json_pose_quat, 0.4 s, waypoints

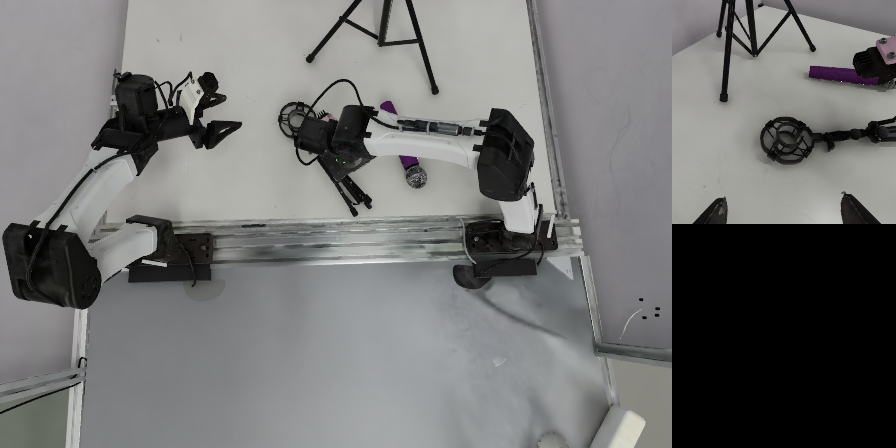R 178 -24 104, 25 -3 -97, -52 84 -16, 71. L 261 228 188, 41 -79 -46, -88 -48 4, 71. Camera -167 13 990, 22 0 -98, -4 -100 0
{"right": {"position": [0.178, -0.024, 0.104], "rotation": [0.115, -0.277, 0.953, -0.049], "gripper": 0.071}, "left": {"position": [0.261, 0.228, 0.188], "rotation": [0.281, 0.739, -0.427, 0.439], "gripper": 0.071}}

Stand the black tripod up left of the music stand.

{"right": {"position": [0.167, -0.006, 0.096], "rotation": [0.084, -0.289, 0.951, -0.073], "gripper": 0.070}, "left": {"position": [0.248, 0.214, 0.207], "rotation": [0.300, 0.707, -0.472, 0.433], "gripper": 0.067}}
